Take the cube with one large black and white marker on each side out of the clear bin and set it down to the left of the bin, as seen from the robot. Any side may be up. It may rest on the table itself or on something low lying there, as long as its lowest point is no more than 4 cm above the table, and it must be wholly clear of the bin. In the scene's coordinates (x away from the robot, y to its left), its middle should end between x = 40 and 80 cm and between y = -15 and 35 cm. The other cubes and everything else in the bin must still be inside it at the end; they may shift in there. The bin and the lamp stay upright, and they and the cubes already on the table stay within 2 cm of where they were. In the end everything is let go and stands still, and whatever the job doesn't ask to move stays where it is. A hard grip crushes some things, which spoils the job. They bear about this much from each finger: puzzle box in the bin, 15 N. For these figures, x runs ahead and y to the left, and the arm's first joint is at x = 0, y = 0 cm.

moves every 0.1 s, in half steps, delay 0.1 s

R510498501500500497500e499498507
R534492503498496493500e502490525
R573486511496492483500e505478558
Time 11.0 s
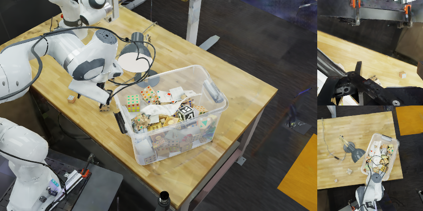C550 R429728442469595502409470529088e370634357

R622478519493484475500e512466596
R666472526487476470500e527458636
R698476535481466467500e552458671
R720488549477458469500e582466692
R735506563476450473500e614482701
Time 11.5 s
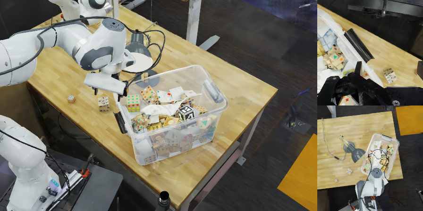C550 R447723445483599499404483521088e371630367

R740530575477442480500e644504693
R741554581482438487500e669530675
R736574582487438494500e685554647
R726588576494440498500e690574617
R710594570502442501500e690588581
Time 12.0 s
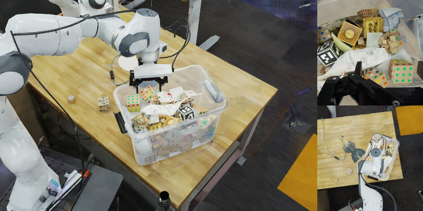C550 R491731458501599486401498484088e395631400

R694594558507448504500e678598549
R672584547513454503500e657598524
R647570539514464502500e631592508
R618550529513472501500e602578499
R584528520510480498500e568556496
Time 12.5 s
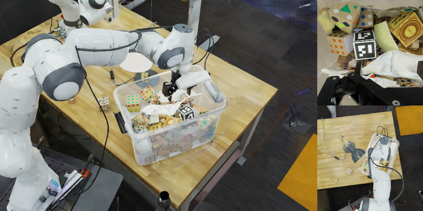C550 R521750466501600492410498456088e423646409

R552506516507488498500e538532496
R529492512503492497500
R518484510500494497500
R511484509
R509486505
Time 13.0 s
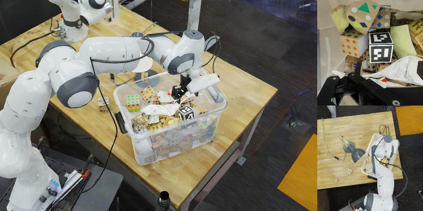C550 R528753468501600496413499451088e431652408

R507490501
R506492500
R504496498
hold
hold
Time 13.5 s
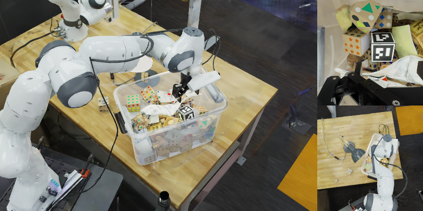C550 R529752468503600495414500449088e431652409

hold
hold
hold
hold
hold
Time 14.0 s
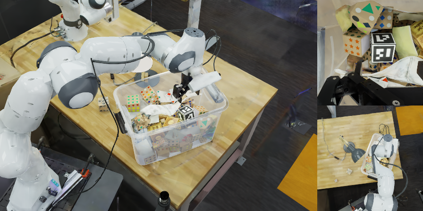C550 R530752468502600495414499449088e432653408

hold
R498522499501500498500
R497546497
R497570497503500497500
R497586497504500495500
R497594497502502494500
R497592495502502494500
R498584493502504494500
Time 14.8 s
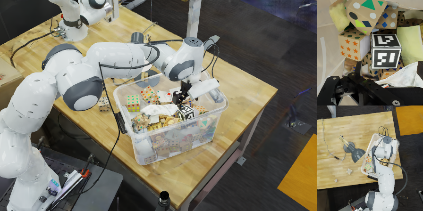C550 R530764469502600496415500448088e435656409

R498578493502504494500
R499564492501506496500
R498550493500506494500
R500534494500506494500
R500524494500506494500
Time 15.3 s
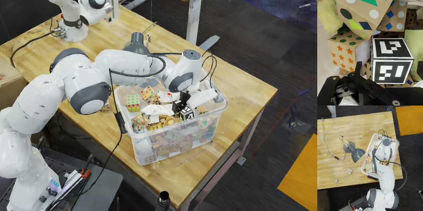C550 R530777468502600497415500447088e438660410

R498514496500506494500
R498510496500506494500
R498508496500506494500
R498506496500506494500
R498506496500506494460
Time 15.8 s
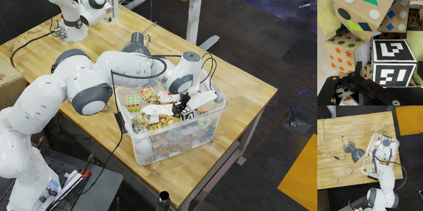C550 R530779468502600497415500447088e439662410

R498506496500504494460
R495506496500504497460
R494504498500502497460
R494500498498502499460
R494500498500500500460
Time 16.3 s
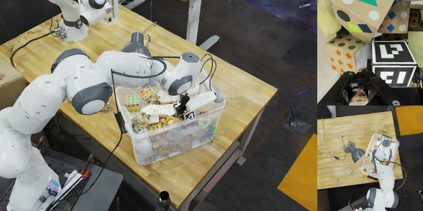C550 R530780468504600497414502449057e439661410

R494500498500500500460
R494500498
R494488498
R493474499
R493446499
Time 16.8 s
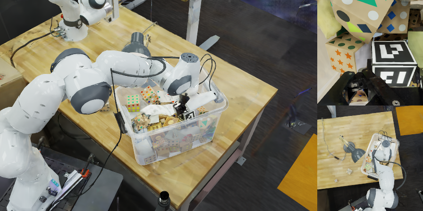C550 R530780468505600497414503449057e438661410

R492420501
R490384502
R483360504
R473346506
R465344509503500505490
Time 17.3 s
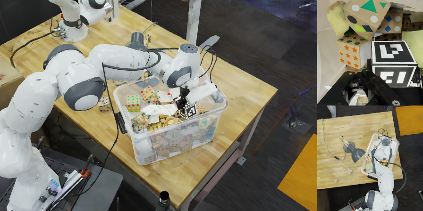C550 R531769468507600495414504449057e435656409

R443356511506502508490
R423370512508500509490
R404400509508500509490
R394424505506500511490
R397444502506500511490
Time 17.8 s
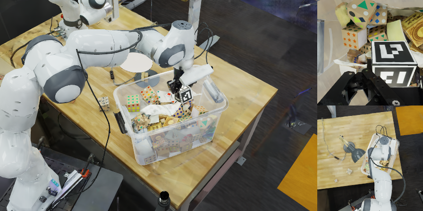C550 R522744470508600495414504449057e422644407

R395452501508500509490
R395454501508500509490
R401456501509500508490
R428462503508500507490
R438464504509500505490
